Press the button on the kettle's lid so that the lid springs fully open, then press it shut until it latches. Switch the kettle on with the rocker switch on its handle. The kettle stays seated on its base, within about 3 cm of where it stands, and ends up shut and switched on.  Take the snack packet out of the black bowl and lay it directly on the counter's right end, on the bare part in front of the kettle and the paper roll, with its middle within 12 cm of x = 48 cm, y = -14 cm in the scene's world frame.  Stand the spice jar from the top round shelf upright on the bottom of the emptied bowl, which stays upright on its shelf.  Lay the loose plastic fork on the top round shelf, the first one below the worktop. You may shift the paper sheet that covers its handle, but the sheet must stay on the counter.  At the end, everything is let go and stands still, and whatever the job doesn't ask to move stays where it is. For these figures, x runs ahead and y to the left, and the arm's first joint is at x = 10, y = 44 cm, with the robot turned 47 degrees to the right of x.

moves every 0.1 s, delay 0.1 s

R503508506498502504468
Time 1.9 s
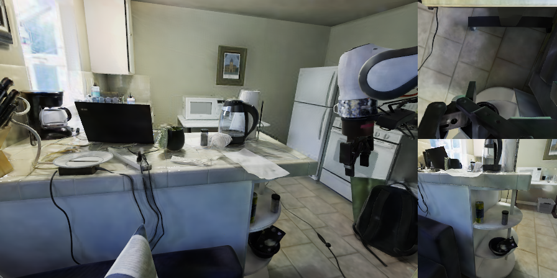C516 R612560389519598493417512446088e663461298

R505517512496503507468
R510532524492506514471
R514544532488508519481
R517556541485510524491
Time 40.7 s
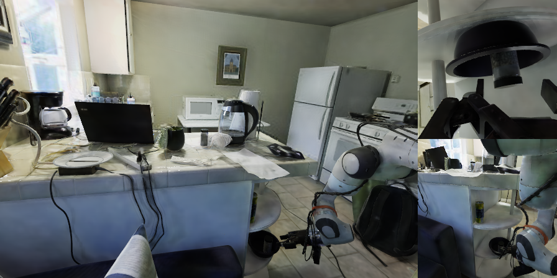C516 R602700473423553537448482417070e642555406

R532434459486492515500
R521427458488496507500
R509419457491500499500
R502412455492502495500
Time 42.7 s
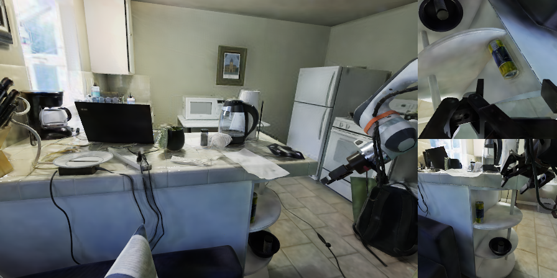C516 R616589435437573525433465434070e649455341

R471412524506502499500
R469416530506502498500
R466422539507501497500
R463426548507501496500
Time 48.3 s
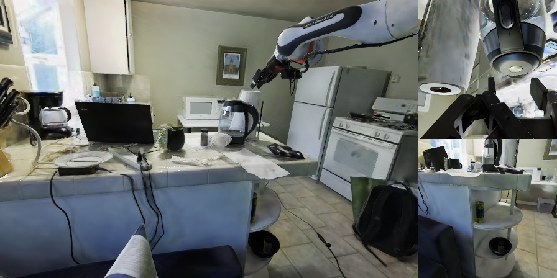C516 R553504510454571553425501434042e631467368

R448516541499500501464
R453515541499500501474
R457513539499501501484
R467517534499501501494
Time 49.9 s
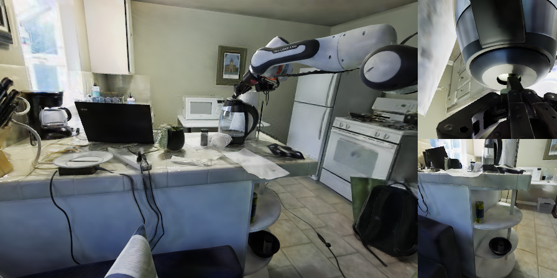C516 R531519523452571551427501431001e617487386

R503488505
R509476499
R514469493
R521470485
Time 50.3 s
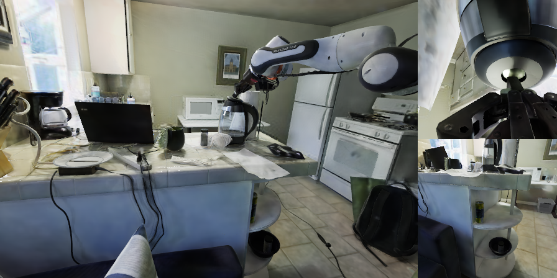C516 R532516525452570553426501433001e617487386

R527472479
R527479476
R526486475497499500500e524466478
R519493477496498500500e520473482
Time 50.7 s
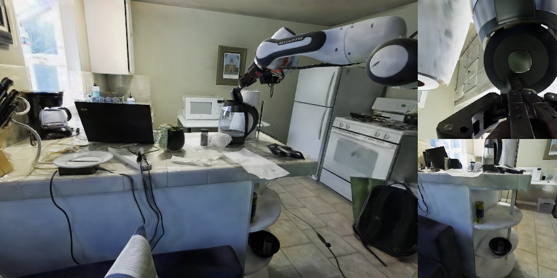C516 R537508524453569555425502434001e620483383

R512497480497498500500
R507498484498497499500
R503499485499497499500
R502498487499497499500
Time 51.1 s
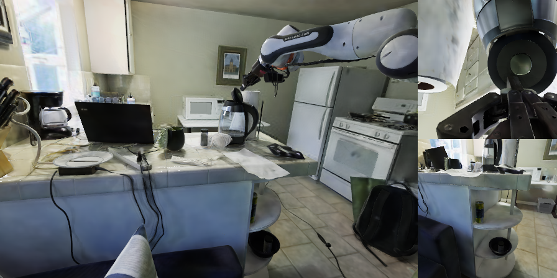C516 R540508522453570554425500434001e623479381

R503496488
R503496490
R504497493
R503500496
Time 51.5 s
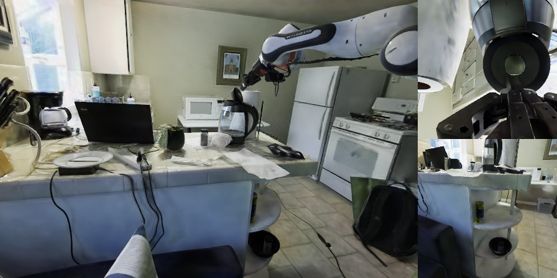C516 R541507519452570553426500433001e624477380

R501502498
R500502500
R499502501
R499500502
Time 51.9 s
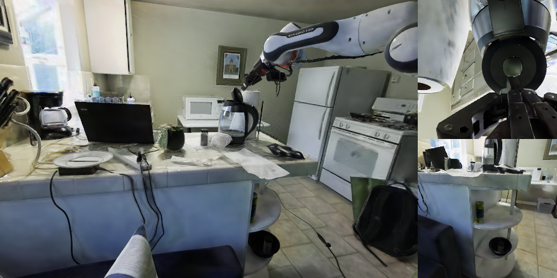C516 R541507518452571552426500432001e624476379

R499499502
R499499502
R499499502
R499499502
R499499502
R499499502
R492502507
R485505511
R479507515
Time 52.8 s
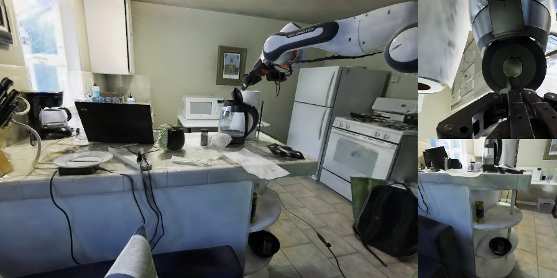C516 R541507518452571552427500432001e624477379

R474509518
R473509519
R474508519
R476508519
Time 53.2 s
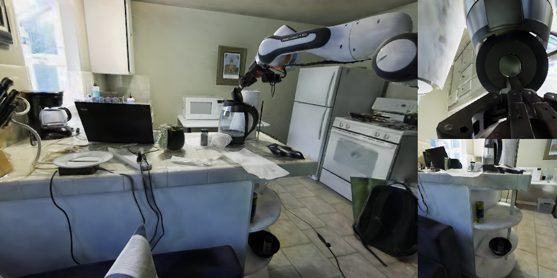C516 R536509521452572551428501431001e621482383

R478508518
R478513518
R477518517
R479523515
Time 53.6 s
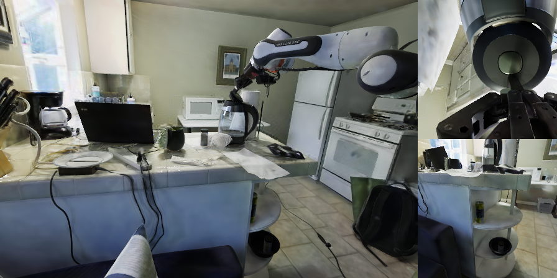C516 R531511525452572551428500431001e617490388

R482526513
R486524510
R491520507501503501500
R493512506502503501500
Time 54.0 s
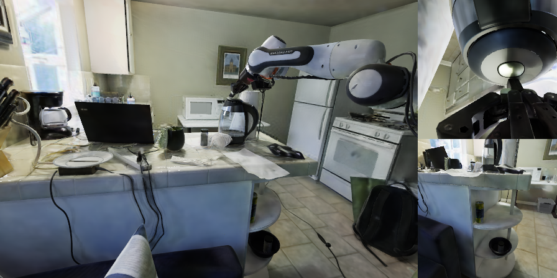C516 R527518527452572550428500431001e614497391

R495507505502503501500
R496505504501503501500
R496504503501503501500
R496504503501503501500
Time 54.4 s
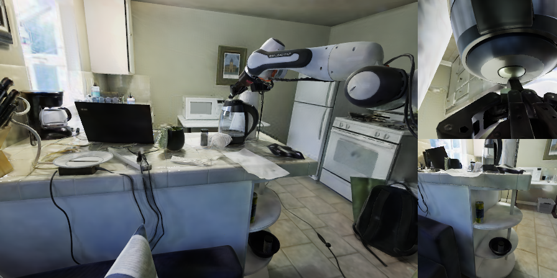C516 R527520527452572550428500431001e614498392

R496504503501503501500
R496504503
R497504502
R501493500
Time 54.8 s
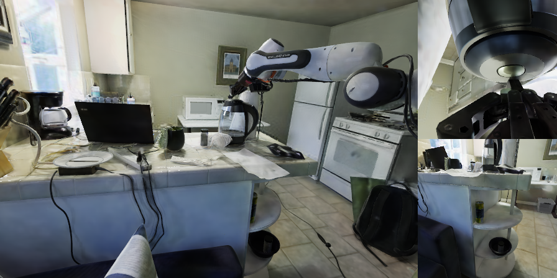C516 R526520528452571552426500433001e613499392

R504482498
R510475494
R515470490
R524475483
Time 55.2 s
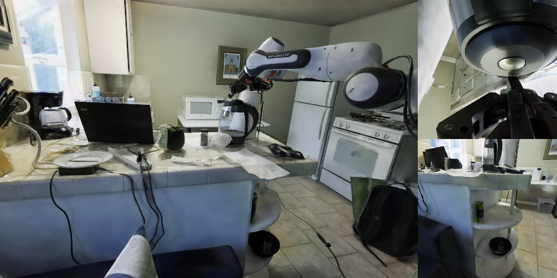C516 R526517529452570554426500433001e613498391

R532482477
R542490469
R549495461498498499500
R555500451498496499500
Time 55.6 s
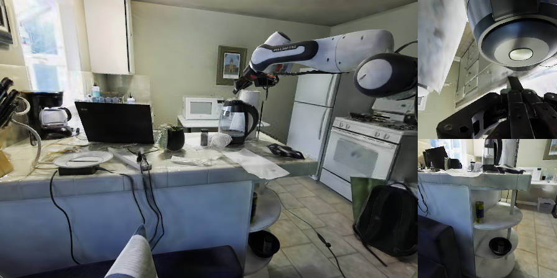C516 R534512527454569555424501435001e618489387

R559503443497496499500
R555512442497496499500
R549519443498496499500
R536522451499496499500
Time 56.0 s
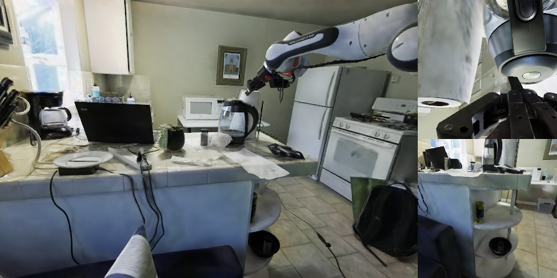C516 R549513520454570554424500435001e627474377

R525522458500496499500
R513513468500496499500
R505505475500496500500
R501497481501496500500
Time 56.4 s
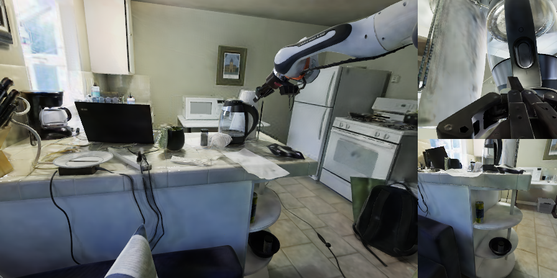C516 R557521512454571553424500435001e632468370

R500493485501496500500
R499492487501496500500
R499492488501496500500
R499493490501497500500
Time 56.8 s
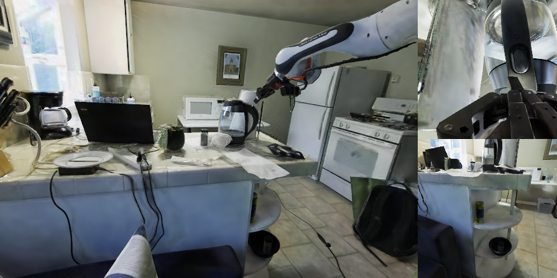C516 R557521511454571553425500434001e632467369

R500496492
R501499496
R500501499
hold
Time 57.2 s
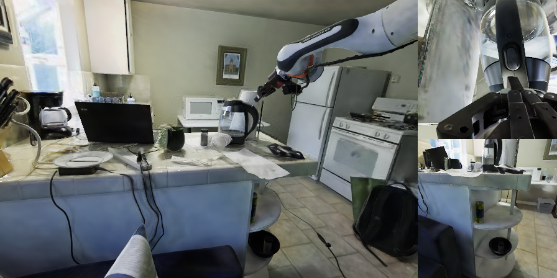C516 R557519508453571552426500433001e633465367

R499501502
R499500502
R499500503
R499500503
R499500503
R499500503
R499500503
R499500503
R494506506
R488513509
R485516511
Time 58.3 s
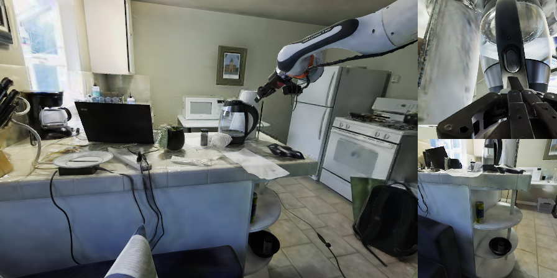C516 R557521508453571552426500433001e633466367

R484516512
R487510510
R491504507
R494502504
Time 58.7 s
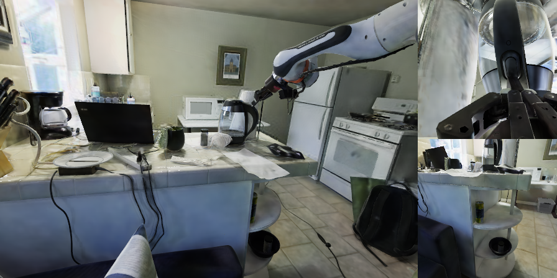C516 R555524510452571552426500432001e632467370

R495502503
R496502503
R496502503
R496502502
R497503502
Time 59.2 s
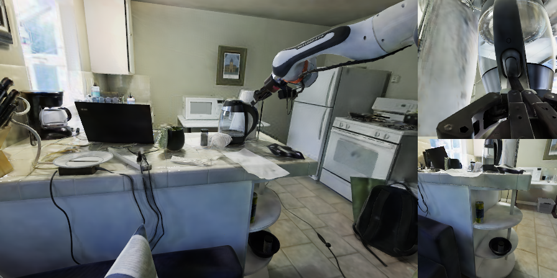C516 R554524511452570552427500432001e631468370

R498503501
R500503500
R501503499
R502502499
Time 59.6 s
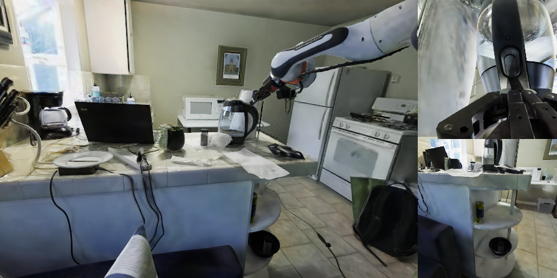C516 R553524511452570553426500433001e631469371

R503501498
R504500498
R504500498
R504500498
R503500498
R503500498
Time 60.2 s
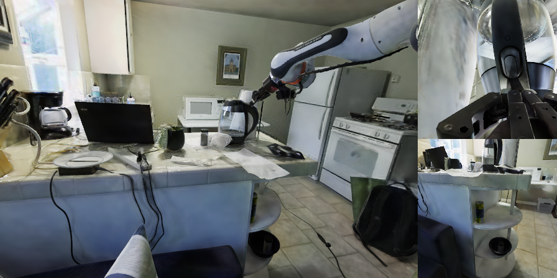C516 R553525511452570553426500433001e630469371

R502500498
R501500497
R501500497
R509492492500500500540
R516485487500499500540
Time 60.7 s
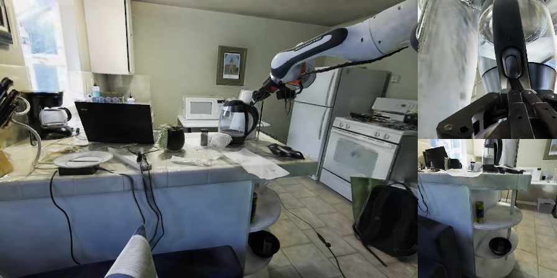C516 R553525512453570553426500433002e631468371

R519477478500497495540
R519470470499494491540
R509468464500490483535
R500469460500487478525
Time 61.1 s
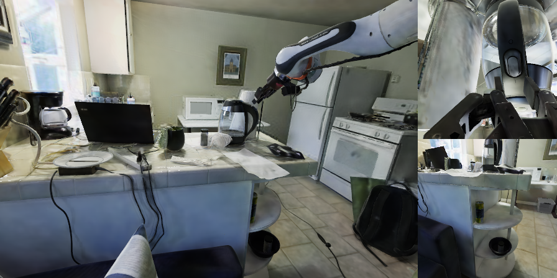C516 R558520507456574551428504431037e632465367

R491473459501485473516
R483475460501484471506
R477480463500482471500
R473484465499481472500
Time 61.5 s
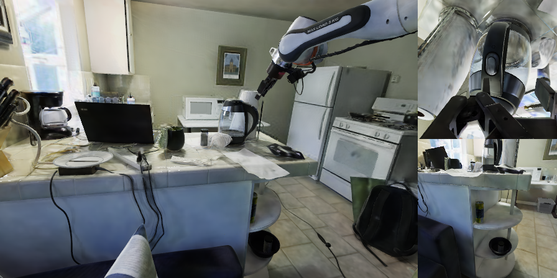C516 R557514492474586544446525420058e632462360

R468496470498480476500
R462506473497478480500
R453525477494477486500
R446541481492476490500
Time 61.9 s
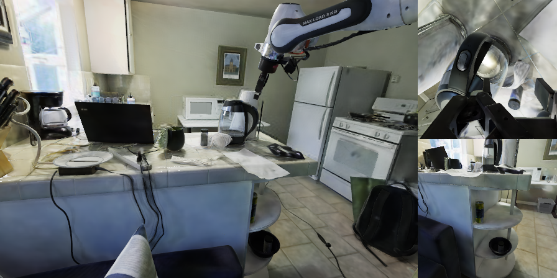C516 R551514482487591538465532412057e629462359

R441552482490474493500
R438558482489473495500
R436559481487473496500
R434557479486473497500
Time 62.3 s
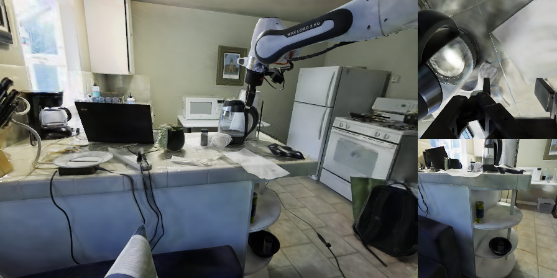C516 R538531473490596526489525404057e623467364

R432556478486474498500
R430555477486474498500
R432554478486475499500
R434554480486476499500
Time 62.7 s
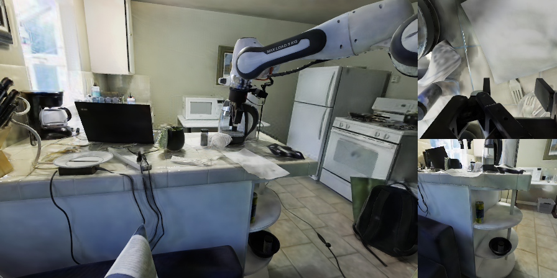C516 R522552463494599509517510402057e613478373

R446550487489481501500
R456547494492485503500
R469537501494490504500
R478526504496494504500
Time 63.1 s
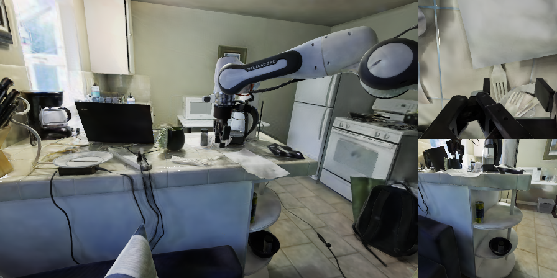C516 R512567458497600500530501405057e605489379

R483511505498496505500
R484501504499497505500
R485495503499497505500
R485494503500497505500
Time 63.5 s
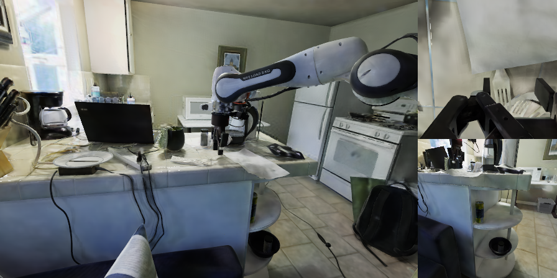C516 R511573459498600498532499405057e603493381

R485495502499497505500
R486496502499497505500
R487497502499497504500
R491499502499498503500
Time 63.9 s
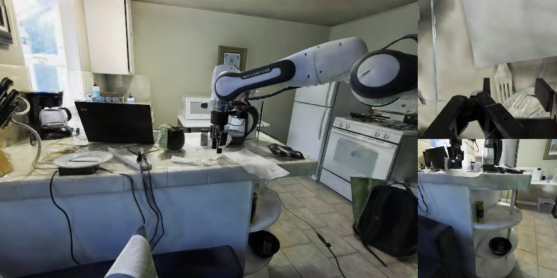C516 R509572459496600499533500406057e602494381

R494501501
R497501500
hold
hold
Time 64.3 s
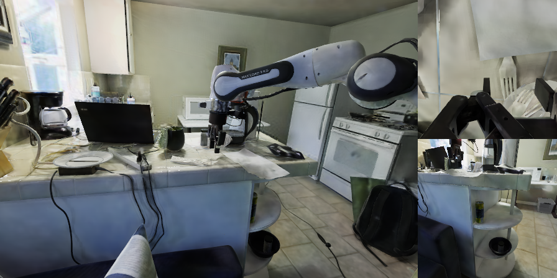C516 R507572460494600498535500406057e602495382

R502499499
R502499499
R502499499
R502499499
R502499499
R502499498
R502499498
R502503499501497498492
R502508499502495496492
R502514500502493494495
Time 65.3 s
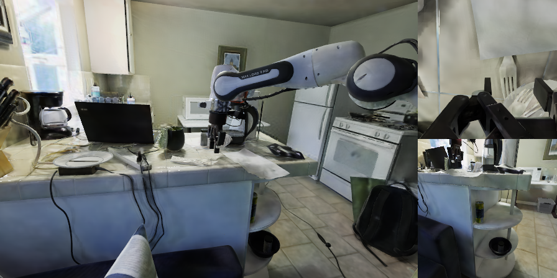C516 R507572459494600497536500407049e601496382

R501520501503493493500
R499523503504495494500
R498523505504497496500
R498522507504498497500
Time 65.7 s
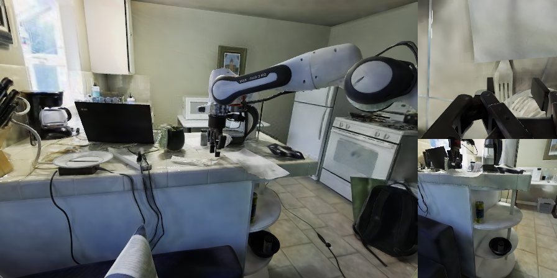C516 R508578457499600496541497409049e600498382

R498519509504499499500
R497514510504499499500
R497509510505499500500
R496505509505499500500
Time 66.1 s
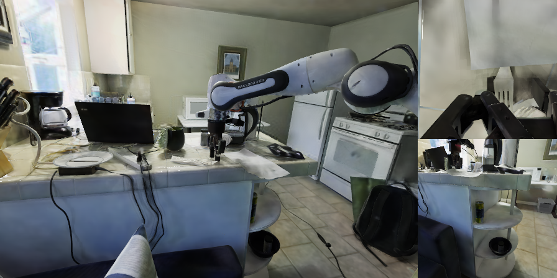C516 R508581457500600496541496409049e600499383

R496504509505499500500
R497504509505499499500
R497504509505499499500
R497504507504499500500
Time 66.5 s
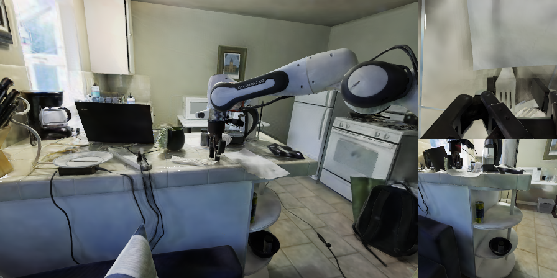C516 R508581458500600497542497409049e599499383

R497503504
R499503502
R500503501
R501503501
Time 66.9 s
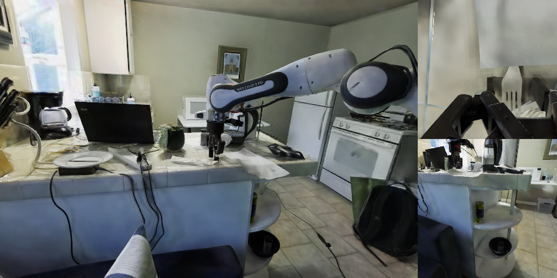C516 R507582459499600500543500410049e599500382

R501503501
R501503501
R501503501
R501503501
R501503500
R501503500
R501503500
R501503500500501499460
R501503500500501499460
R501504500500501499460
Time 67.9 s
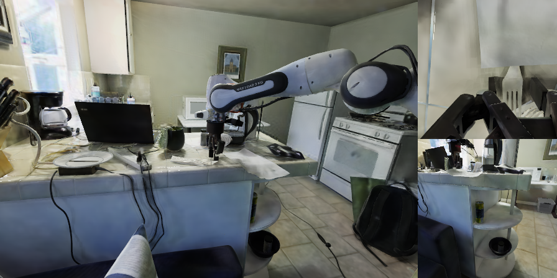C516 R507581460499600500543500410041e599500382

R502505500500501499465
R502505500499501499475
R502505500499501500477
R502505500499501500477
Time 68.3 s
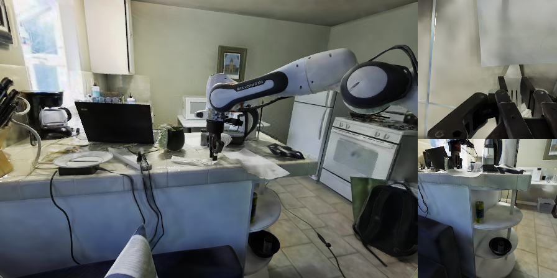C516 R507581460499600500543501410023e599500382

R502505500499501500477
R502505500
R502505500
R502505500
R502505500
R501502500498501502490
R500498500497501505490
R499494501496501508490
R498490500494500511490
R491487501495499513490
R484484501496499514490
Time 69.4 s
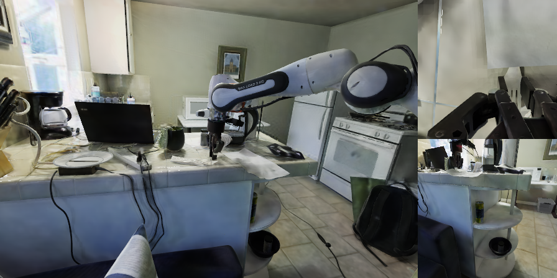C516 R506581462493600499542502409023e600499383

R474482503499498514490
R465480504501498515490
R459479506502498515490
R457478508502498516490
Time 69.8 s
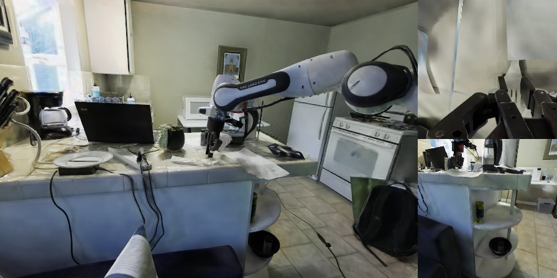C516 R500579465483598502542509410023e601500384

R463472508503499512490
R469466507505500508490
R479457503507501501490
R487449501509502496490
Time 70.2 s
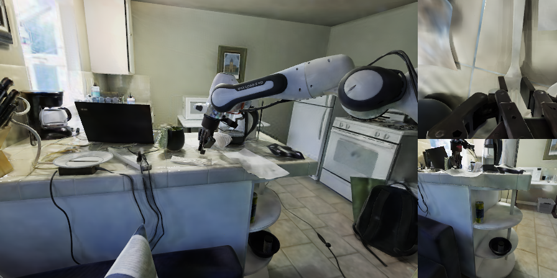C516 R492576468474596507542518411023e599503384

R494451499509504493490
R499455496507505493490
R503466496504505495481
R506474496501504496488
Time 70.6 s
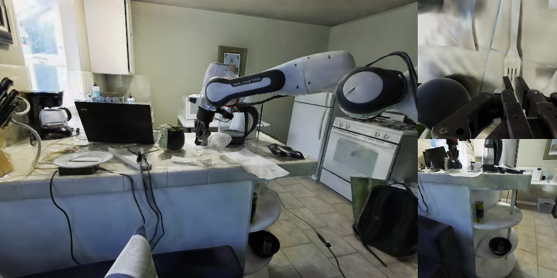C516 R488567469478596517542525413009e596503381

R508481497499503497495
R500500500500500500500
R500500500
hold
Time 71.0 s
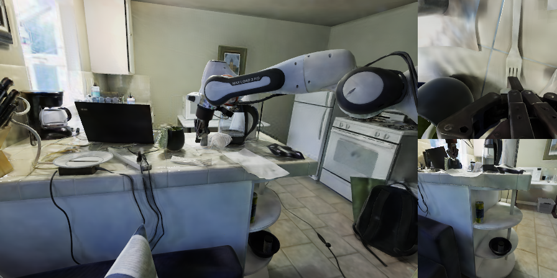C516 R488566469480596519542526413000e595503381

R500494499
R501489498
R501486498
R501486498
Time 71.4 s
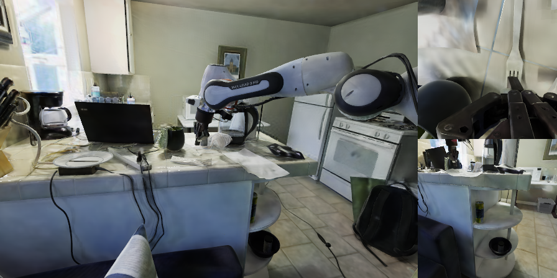C516 R487569470480596519542526413000e595504381

R501486498
R509491501499500497530
R518498504499500495530
R526507507498500492527
R531514509498499490517
